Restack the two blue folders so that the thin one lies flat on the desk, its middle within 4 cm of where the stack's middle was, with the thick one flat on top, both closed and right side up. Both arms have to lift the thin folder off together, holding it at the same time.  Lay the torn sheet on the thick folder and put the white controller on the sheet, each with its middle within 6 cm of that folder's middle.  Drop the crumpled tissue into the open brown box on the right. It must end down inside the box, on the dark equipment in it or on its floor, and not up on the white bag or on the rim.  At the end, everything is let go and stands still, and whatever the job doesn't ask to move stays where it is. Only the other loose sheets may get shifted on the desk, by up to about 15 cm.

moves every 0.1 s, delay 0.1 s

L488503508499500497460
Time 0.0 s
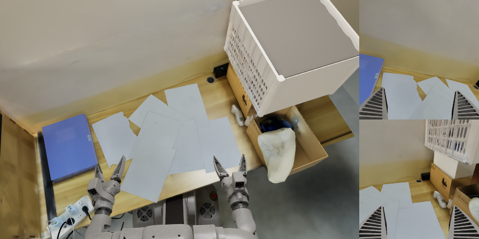C564 R552793344495538592600500506119e540749182 L421793339494538592593469519119e446750178

L476507517498500495460
L485502516499500496461e482531519
L487500518500500495487e474530520
L478507519498501494495
L474508524497501494500
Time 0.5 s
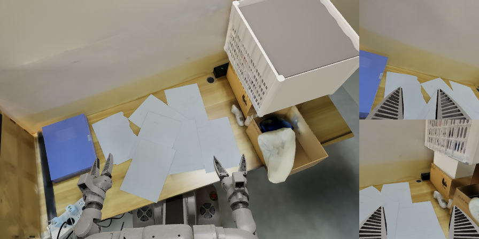C564 R552793344495538592600500506119e540749182 L410796344496541591591463521061e440762186

L485502519499501496500e475526527
L485502519499500495500e473518523
L475508519498498493500
L472509523498498492500
L483504517499499494500e477511522
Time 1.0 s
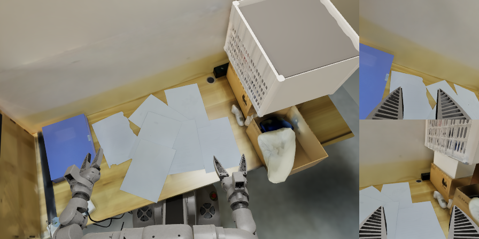C564 R552793344495538592600500506119e540749182 L399800351498544590587456523061e429775199

L483505516499497493500e478506517
L474510517499494490500
L472511518499493490500
L476511518499491488500
L475512518499489486500e491507520
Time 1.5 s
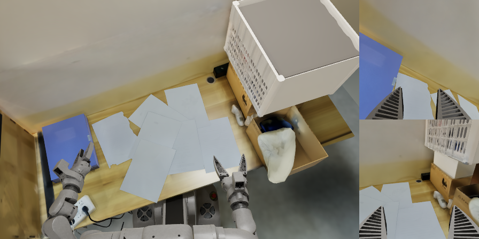C564 R552793344495538592600500506119e540749182 L386805359497546589575443532061e422782212

L476513518500487484500e491504514
L473514514499486485500
L478513512500486485500
L479511512500485486500
L480511512500485486500e510507517
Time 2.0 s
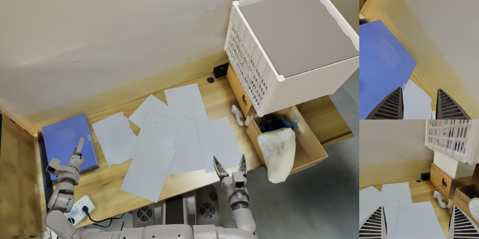C564 R552793344495538592600500506119e540749182 L374812366489549587550427547061e422786222

L481510513501486485500e507506516
L480512511500486485500
L480512511500485485500
L481511512501485485500
L481512512501485485500e503503517
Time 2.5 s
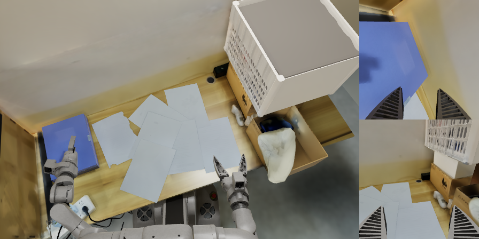C564 R552793344495538592600500506119e540749182 L363818370480552583517419556061e427790232

L480513512500485485500e497502516
L479514511500486487500
L487508509501492492500
L491508507501496495500
L489511505500497496500e487498501
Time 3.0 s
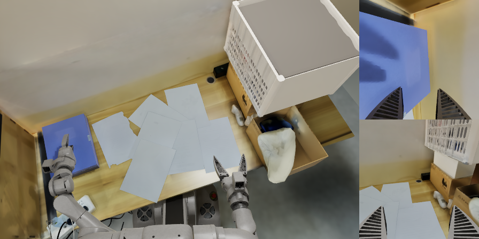C564 R552793344495538592600500506119e540749182 L355824375474556579490417555061e427791240

L490510506500497497500e484498499
L490509503500497498500
L492508502
L495507502500499498500
L495505502
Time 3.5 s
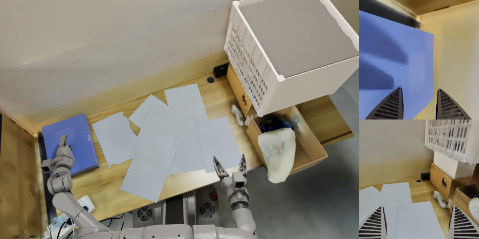C564 R552793344495538592600500506119e540749182 L351828376473557578484418554061e423791241

L496504503500498499500
L496503503e491498498
L496504502500499499500e490498497
L494505499
L497503500
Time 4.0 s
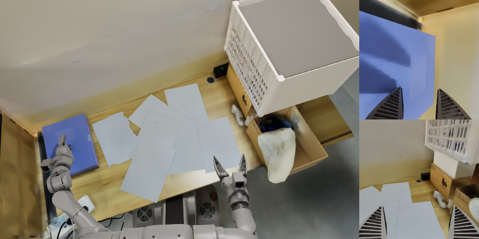C564 R552793344495538592600500506119e540749182 L349830377473557577482418554061e420790241

hold
hold
hold
L500501500
L500503500
L500505500
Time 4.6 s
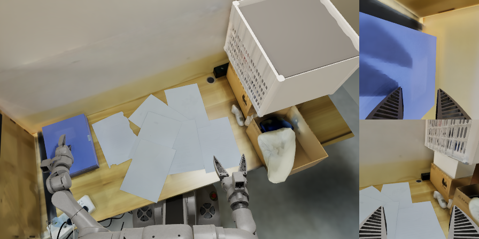C564 R552793344495538592600500506119e540749182 L348831377473557577482418554061e420790241

L500507499
L500507499
L500508498
L500508498
L500508499
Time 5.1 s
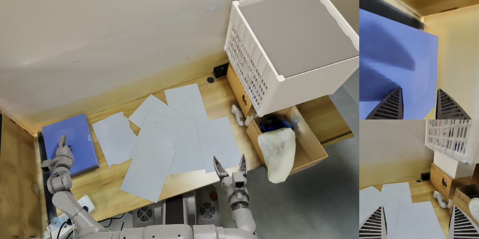C564 R552793344495538592600500506119e540749182 L348833378473556578481417553061e420790241

L500500500500500500500
L500500500
L500500499
hold
hold
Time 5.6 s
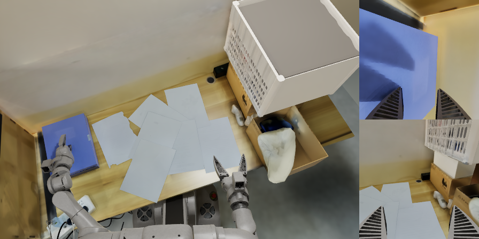C564 R552793344495538592600500506119e541749182 L348833378473556578481417553061e420790241

R489502502502497497460 L500503499
R478503504505493494460 L500506499
R469506505506490492460 L504505498
R464507505507489491482 L508505495
R473504505506492493490 L507504495
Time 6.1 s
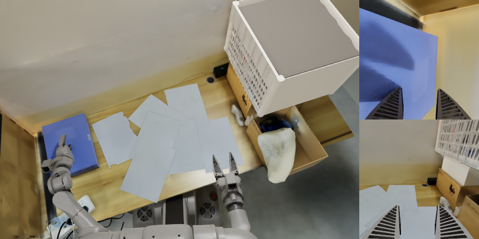C564 R543794345489532594598490515061e545749181 L348833378473555579481417552061e420790241

R473504505506492493500 L511505492
R468504507507490492500 L516505490
R473503505505491494500 L514505491e505499485
R473503505506491493500 L514505490e503498484
R466505506507490491500 L516505488
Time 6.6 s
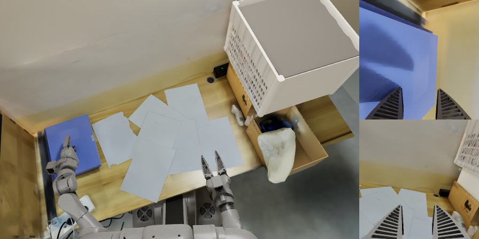C564 R531797347479525595594478526056e551752183 L354833377473555579482417552061e424790238

R473504505506492493500 L514505490
R474503505506492494500 L514505490
R467505504507490492500 L516505489e504497482
R473505503506492493500 L514505490e499496482
R473505503506492493500 L512505489
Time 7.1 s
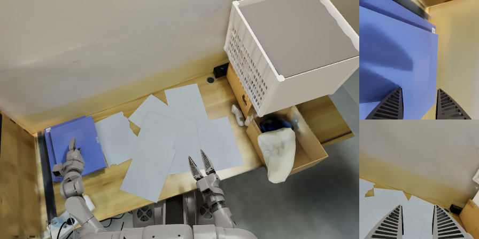C564 R515800348466518592584461538056e557759188 L362833373473555579482417552061e427790231

R467506503507490492500 L515505488
R473504503506492494500 L514505490
R473505503507492493500 L514504490e498495483
R467507502508490491500 L516504489e496494481
R473506502506491493500 L512505489
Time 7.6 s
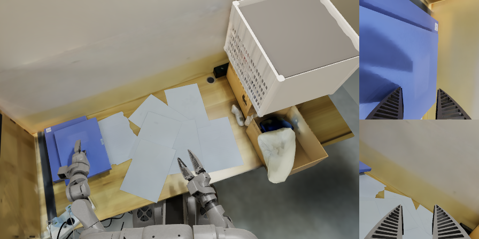C564 R501803348455512588572447544056e561765194 L369833370473555579481417552061e429788225

R473506502506492494500 L506499492
R466508500507490492500 L505494494
R473506501506492493500 L503493496e490496492
R474507501506492493500 L505491489e490492482
R468510499507490492500 L506490478
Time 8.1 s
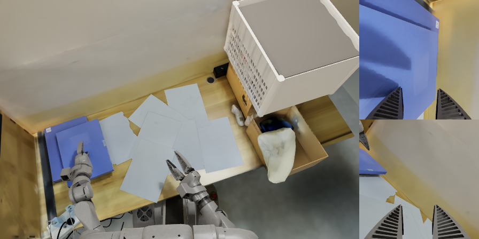C564 R487807348443510582558434548056e563772202 L373831367473556578481417553061e428786220

R474507500506491493500 L506492479
R477506501506492494500 L509496475501499500500
R473509499506492493500 L512498469503499501500e505480461
R473510499506492493500 L512500464e502476457
R473509500506491493500 L509503461501498501500
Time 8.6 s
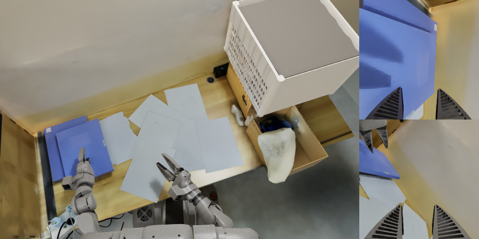C564 R473812346433509574542423548056e565778210 L378827356472553580482415550061e431780207

R472510499507491492500 L511501462503498501500
R473510499507491492500 L510503462502498501500e505469462
R474511499506491493500 L510505461502498501500e498466463
R473512499506491493500 L510504460502498502500
R474512498506491493500 L510505462502498501500
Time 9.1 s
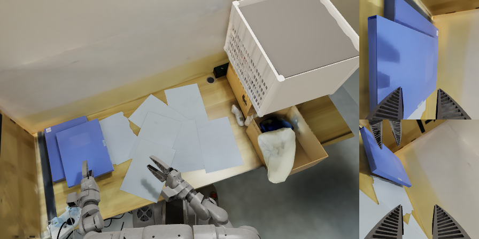C564 R460818344424510564525414544056e565783220 L384827340469548582482412545061e434767190

R474512498507491492500 L508514466503497502500e499472478
R473513498507491492500 L508523469504497503500e493479484
R476512498506492493500 L505527470503498503500
R477512499506492493500 L504530479504498503500
R475513498506491492500 L503535486505497503500
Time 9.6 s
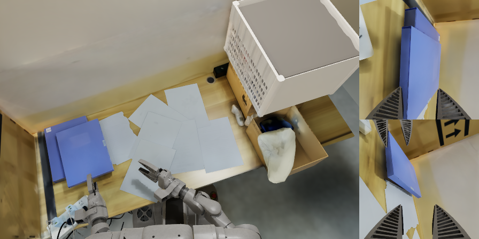C564 R448824342417514553508407536056e563787230 L389834326464540584484408537061e436757181

R476513499506491493500 L503537491505497503500e491517513
R474515498507490492500 L501521496503498502500e484511509
R471518497508489491500 L498507499
R478511499506492493500
R479512500506492493500
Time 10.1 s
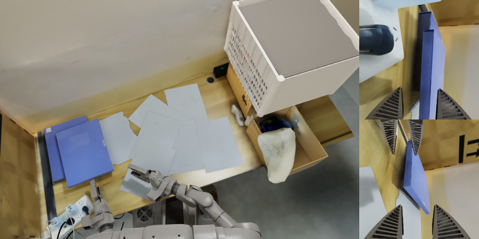C564 R435833339411520541490404525056e560790241 L390844323460534585486406531061e433761184

R476515497506491492500 Le491500501
R478514499506492493500 Le489499501
R482510500504494496500
R485509498503496497500
R487508498503497497500
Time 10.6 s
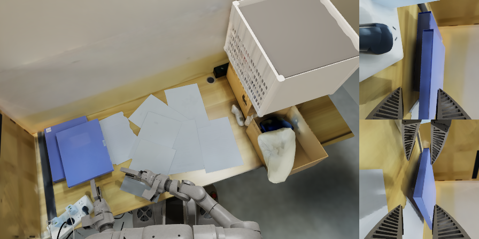C564 R425840337409526532477404515056e556791250 L390844323460534585486406531061e431761184

R489507498502497498500
R492505501502498498500
R494504500
R494503499501498499500 Le493500501
R495504499 Le493500501
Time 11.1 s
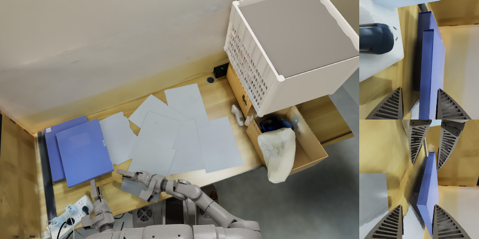C564 R421843336409528529474404511056e553792253 L390844323460534585486406531061e431761184

R495503499501498499500
R494504498
R495503499501499499500
R497501499
hold
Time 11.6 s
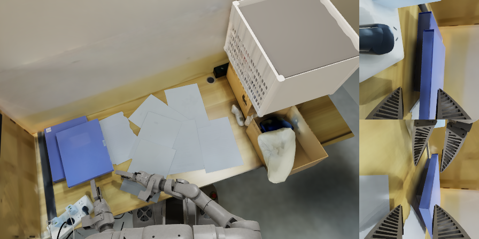C564 R419844336408529528472404509056e551792255 L390844323460534585486406531061e429761185

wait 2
R495501505501499500500 L501501506500499500500
R491502510501498500500 L502503513500498500500
R484501514500498500500 L499503521
R478500514500498500500 L495502525500499500500
R476498511 L492499525
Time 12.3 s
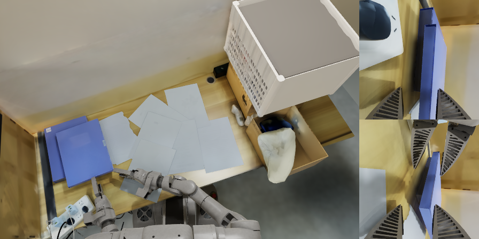C564 R415845339408530526472404508056e548792259 L390846328458535584484406531061e430765188

R479498508 L491498521
R483498506 L492498517
R491499505 L495499510
R493499504 L495499508
R492500503 L495501508
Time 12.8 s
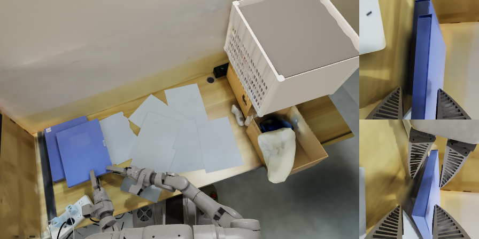C564 R407845342408529525472404508056e540790264 L387845336458534584484406531061e428770193

R491499503 L495500508
R493499503 L496500507
R494499503 L496500506
R494500502 L496500506
R494500502 L496500505
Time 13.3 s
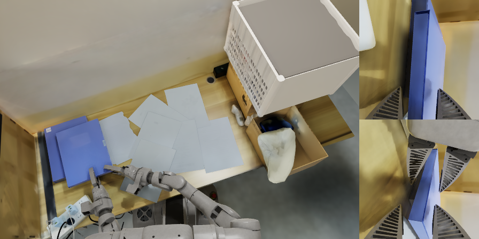C564 R403845343408529525472404508056e537790266 L385845339458534584485406531061e427771195

R495500502 L496500505
R497499502 L497501503
L498501501
hold
hold
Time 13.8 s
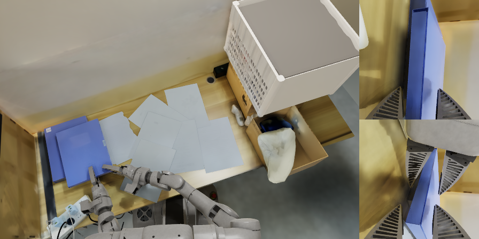C564 R402845343408529525472404508056e536789267 L384845340458534584485406531061e427772196

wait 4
R500500500500500500494 L499500500500499500494
R500500500500500500494 L500500500500499500494
R500500500500500500488 L501500500500500500488
R500500500500500500488 L502500500500501500488
R500500500500500500488 L501500500500501500488
R500500500500500500488 L501500501500500500488
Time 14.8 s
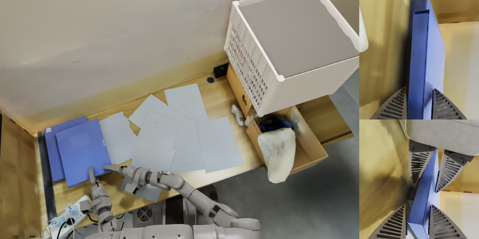C564 R402845344408529525472404508041e536789267 L383845340457534584485406531043e427772196

R501501500500500500494 L501500501500500500488
R501501500500500500494 L501500500500500500494
R500501499500499500494 L501500500500500500494
R501492499500500504504 L501491500503500501494
R503482499499500507500 L501481500506500503504
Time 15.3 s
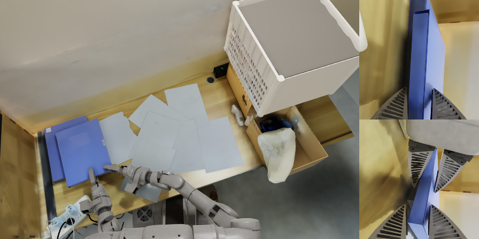C564 R402845344408529525472404508040e536789267 L383845340457534584485406531042e427772196

R505473497499501512500 L503472499508501504500
R505467497499502515504 L503466498510501505504
R512467499497503510504 L510466500506502503504
R518468501495503504500 L518468503500504501504
R527477501496504502504 L526477507499505501504
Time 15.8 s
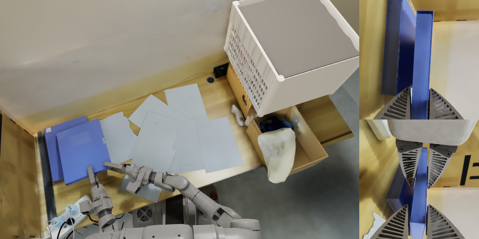C564 R404832344405514528489401510032e539790264 L386833340457522588491402520032e428770193

R533488501498505501500 L531488508499505501500
R522496499499504501500 L520496506499503500500
R522495500499504501500 L520495507499503500500
R530494503499505501500 L528494509500505500500
R522496502499503501500 L521495507500504500500
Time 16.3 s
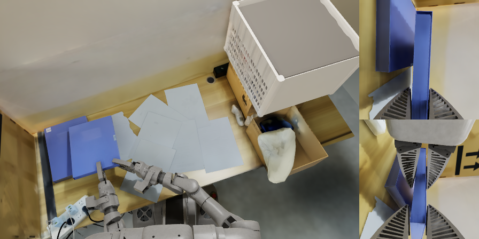C564 R418826347407514535490402515031e549792255 L399827344464524590492403523031e429768191

R519497501499503501500 L519496506500504500500
R522495504499504501500 L521494508500504500500
R523496503499504501500 L523495508500504500500
R514496502 L514496506
R512497502499502501500 L511496505
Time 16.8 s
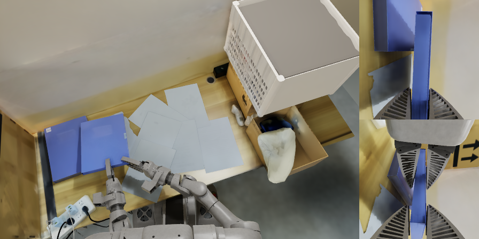C564 R428825349409515540491402516031e555792251 L409826347470525592493403524031e430769192

R512496502 L512496505500502500500
R511496502500502500500 L511496505
R509496502 L509495505501502501500
R508496501500502501500 L508496504
R507497500 L507497503500502500500
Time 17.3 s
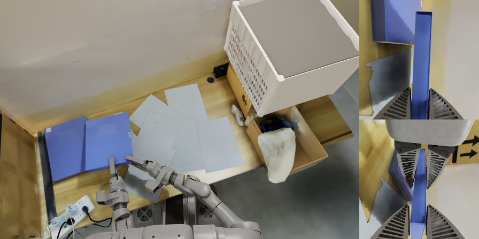C564 R433824350411515542491402517031e558791248 L414826349472526593494403525031e430770193

R506497500 L506497503
R506497501499501501500 L506496503
R507497501 L506496503
R505496501 L505496503
R502497500 L502496503
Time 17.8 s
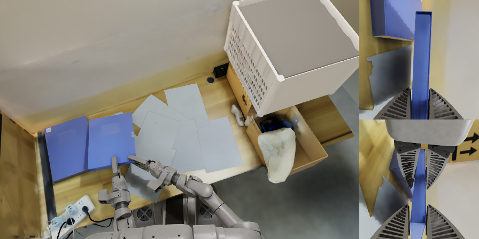C564 R436824351411515544492402518031e559791247 L417826350474526593494404526031e431770193

R501497500 L501497502
R500497499 L500497501
R500497499 L500497501
R500497499 L500497501
R500498499 L500497501
R500498499 L500497501
R500498499 L500498501
L499498501
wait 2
